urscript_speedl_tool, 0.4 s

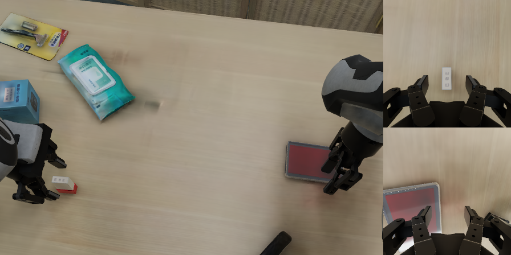R 292 851 300, -29 90 -33, -15 -38 -91, 50. L -280 828 288, 34 94 -3, -8 0 -100, 55. Camera 893, 0 90 44, 100 0 0

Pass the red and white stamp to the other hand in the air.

speedl(in_tool([-0.001, -0.001, 0.001, 0.01, -0.01, 0.00]), a=5) # right
rq_move(96) # right
speedl(in_tool([0.000, 0.000, 0.000, 0.00, 0.00, 0.00]), a=5) # left
rq_move(80) # left
